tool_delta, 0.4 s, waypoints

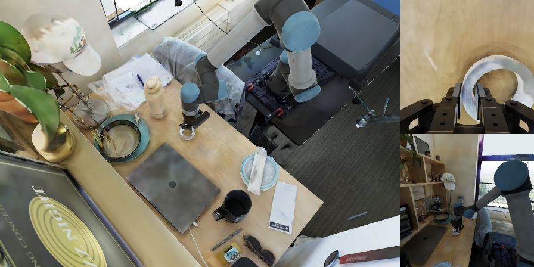R -45 1171 641, 0 100 1, -72 0 -69, 14. Camera 1208, 0 89 46, 100 0 0

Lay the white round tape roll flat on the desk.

R499499502500500500526
